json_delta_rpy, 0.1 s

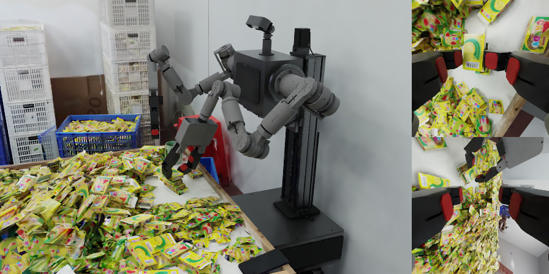R 488 -153 245, 18 79 -59, 13 57 81, 106. L 433 11 72, 35 -20 -91, -90 -33 -28, 26. Camera 903 1675 883, -32 -88 -34, -94 34 0

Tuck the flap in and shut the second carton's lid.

{"left": {"grip": 0.16}}
